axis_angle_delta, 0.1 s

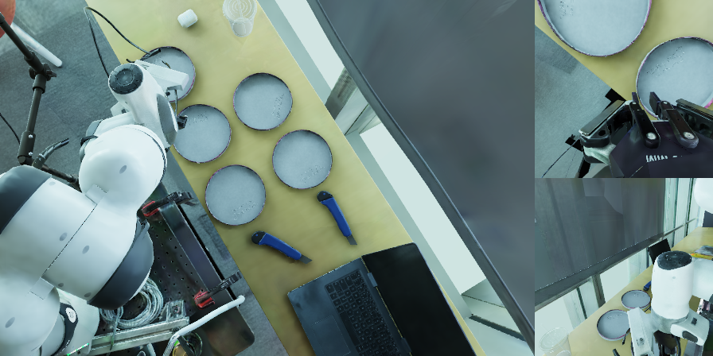R 415 339 64, 2 0 -100, 70 -71 1, 26. Camera 500 -61 1185, 7 12 -99, 87 -49 0

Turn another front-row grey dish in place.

position: 0.3 0.7 -1.1; rotation: -0.27 0.60 0.75 1.5; gripper: 2.6
